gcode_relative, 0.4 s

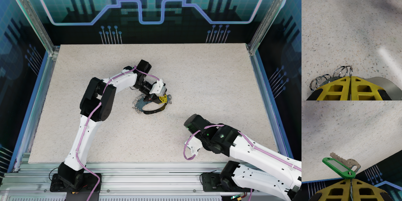R 205 -216 128, 66 -11 -75, 54 77 35, 3. L 370 -64 44, -32 -80 -52, -91 40 -6, 2. Camera -159 -2 953, 50 1 -86, 0 -100 -1

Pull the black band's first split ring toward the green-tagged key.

T1 G91 G1 X0.0 Y0.0 Z0.0 A0.0 B0.0 C0.0 S0.0
T2 G91 G1 X0.1 Y-1.2 Z-5.3 A-3.9 B1.5 C-4.9 S0.0
